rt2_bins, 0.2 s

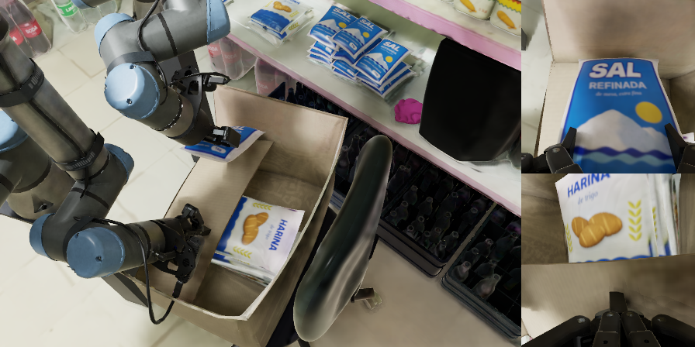R 386 -287 348, 20 58 -79, -14 -78 -61, 0. L 375 -126 444, 17 39 -90, 98 -1 18, 72. Camera 714 -615 1222, -25 48 -84, 94 33 -9

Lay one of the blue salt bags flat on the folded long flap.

0 128 128 128 128 128 128 254 129 123 107 128 128 128 151
